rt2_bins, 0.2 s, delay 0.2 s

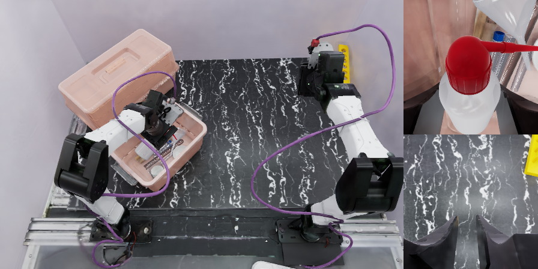R 428 -302 226, 81 1 -59, 0 -100 -1, 23. L 313 216 64, 32 -5 -94, -63 -76 -18, 58. Camera -176 11 941, 50 3 -86, 1 -100 -3

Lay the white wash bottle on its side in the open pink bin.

0 128 128 128 128 128 128 191 128 129 128 128 128 128 115
